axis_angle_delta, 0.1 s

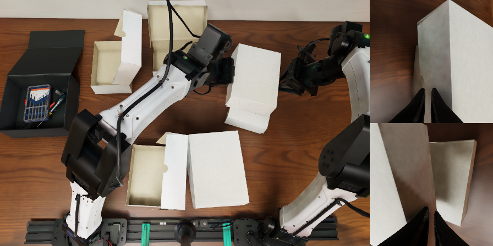R 410 -280 155, 16 48 -86, -25 -82 -51, 4. L 431 -127 165, 34 -59 -73, -23 -81 54, 5. Camera 66 13 790, 33 -3 -94, 1 -100 3

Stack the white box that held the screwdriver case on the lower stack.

right position: -1.8 -2.2 -1.8; rotation: 0.86 0.45 -0.25 2.0; gripper: 0.3
left position: -0.3 -3.1 -2.4; rotation: 0.79 0.15 -0.60 1.7; gripper: 0.4
